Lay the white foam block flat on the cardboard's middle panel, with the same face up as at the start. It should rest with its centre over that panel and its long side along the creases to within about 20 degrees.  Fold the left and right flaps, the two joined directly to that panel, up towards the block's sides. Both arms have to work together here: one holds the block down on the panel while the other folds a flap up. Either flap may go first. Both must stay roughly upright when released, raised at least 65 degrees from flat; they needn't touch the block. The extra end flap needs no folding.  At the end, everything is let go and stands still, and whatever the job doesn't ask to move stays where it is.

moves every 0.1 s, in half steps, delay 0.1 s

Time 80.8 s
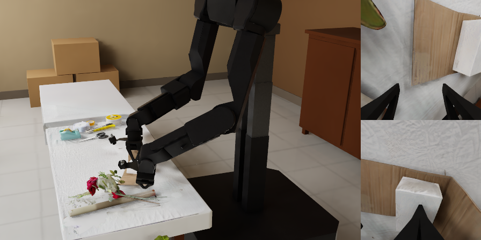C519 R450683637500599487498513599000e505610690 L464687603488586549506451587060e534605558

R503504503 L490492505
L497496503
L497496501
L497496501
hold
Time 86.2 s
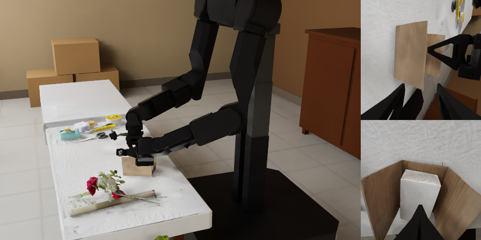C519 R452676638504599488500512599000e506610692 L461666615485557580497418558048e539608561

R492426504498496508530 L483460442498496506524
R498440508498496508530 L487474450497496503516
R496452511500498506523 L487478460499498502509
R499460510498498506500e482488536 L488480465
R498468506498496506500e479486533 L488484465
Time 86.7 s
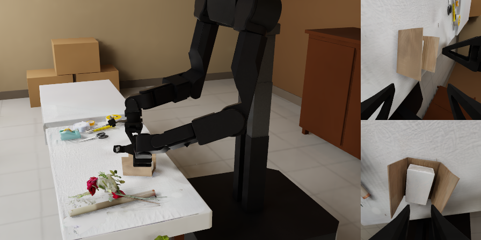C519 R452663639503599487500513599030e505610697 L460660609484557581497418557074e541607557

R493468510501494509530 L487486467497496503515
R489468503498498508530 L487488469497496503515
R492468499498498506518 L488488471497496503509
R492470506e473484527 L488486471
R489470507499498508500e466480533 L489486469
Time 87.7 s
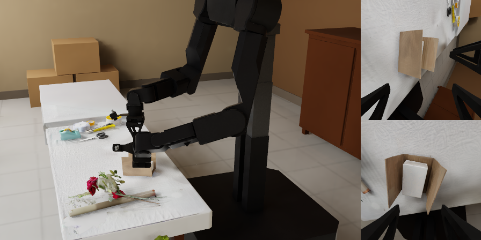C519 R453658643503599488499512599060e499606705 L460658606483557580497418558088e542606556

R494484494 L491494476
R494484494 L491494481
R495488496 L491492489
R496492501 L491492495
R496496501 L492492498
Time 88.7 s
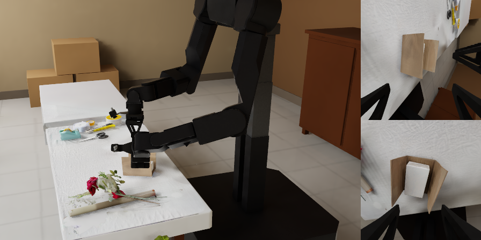C519 R452656643501599487498513599060e499606706 L458657603482558580497419558088e542606554

hold
hold
hold
hold
hold
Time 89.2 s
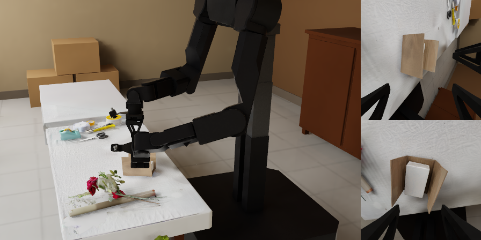C519 R452656643501599487498513599060e499606706 L458657603482558580497419558088e542606554

hold
hold
hold
hold
hold
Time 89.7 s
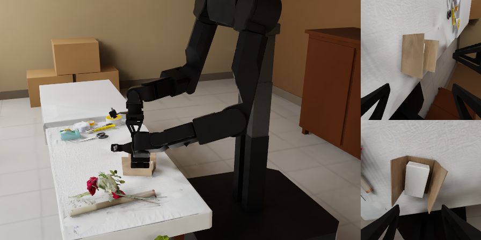C519 R452656643501599487498513599060e499606706 L458657603482558580497419558088e542606554

done
